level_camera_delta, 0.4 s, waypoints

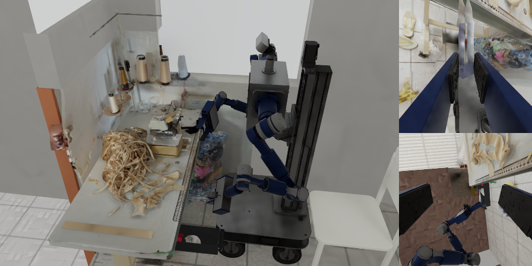R 8 1042 1522, -41 26 -88, 19 96 19, 85. L 53 1193 1183, -39 76 51, 16 -49 86, 18. Camera 1232, 0 56 83, 100 0 0

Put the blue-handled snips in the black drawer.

R500500500500500500501 L479541382446507515482
